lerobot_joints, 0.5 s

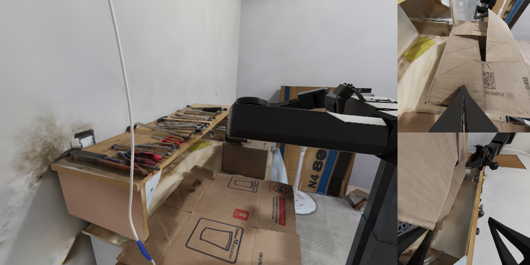R joints -79 82 97 -80 15 -15 -57, 441 -418 233, 49 84 -25, 3 27 96, 99. L joints 94 -11 -111 81 93 -14 -17, 463 -148 181, 8 -80 -60, -99 -11 2, 0. Camera 288 771 529, 37 -87 -32, -92 -39 0
{"right_j1.pos": -79.3, "right_j2.pos": 81.8, "right_j3.pos": 97.0, "right_j4.pos": -80.4, "right_j5.pos": 14.8, "right_j6.pos": -15.3, "right_j7.pos": -57.2, "right_grip.pos": 99, "left_j1.pos": 93.7, "left_j2.pos": -10.5, "left_j3.pos": -111.4, "left_j4.pos": 81.5, "left_j5.pos": 93.0, "left_j6.pos": -14.5, "left_j7.pos": -16.8, "left_grip.pos": 0}

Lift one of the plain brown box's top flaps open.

{"right_j1.pos": -79.3, "right_j2.pos": 87.0, "right_j3.pos": 96.9, "right_j4.pos": -87.8, "right_j5.pos": 15.6, "right_j6.pos": -13.9, "right_j7.pos": -56.3, "right_grip.pos": 99, "left_j1.pos": 91.5, "left_j2.pos": -10.1, "left_j3.pos": -113.4, "left_j4.pos": 80.1, "left_j5.pos": 89.6, "left_j6.pos": -14.9, "left_j7.pos": -14.3, "left_grip.pos": 0}
